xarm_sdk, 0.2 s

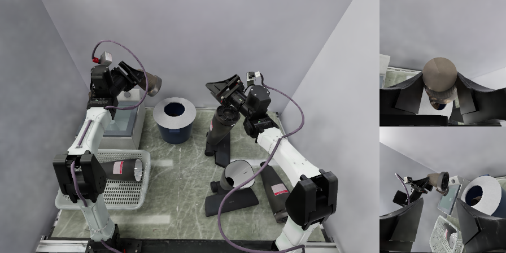R 515 -33 397, 79 61 8, 37 -38 -85, 63. L 600 286 372, 97 -24 -6, -14 -73 67, 57. Camera -60 33 867, 63 2 -78, 6 -100 2
right.set_servo_cartesian([515.3, -32.9, 396.8, -84.9, -31.7, -54.8])
right.set_gripper_position(611)
left.set_servo_cartesian([600.1, 285.5, 372.4, 95.2, -47.8, 72.5])
left.set_gripper_position(557)

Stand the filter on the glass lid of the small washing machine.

right.set_servo_cartesian([492.0, -61.7, 358.0, -100.1, -53.4, -45.8])
right.set_gripper_position(626)
left.set_servo_cartesian([599.9, 341.1, 345.5, 117.5, -64.2, 61.4])
left.set_gripper_position(341)
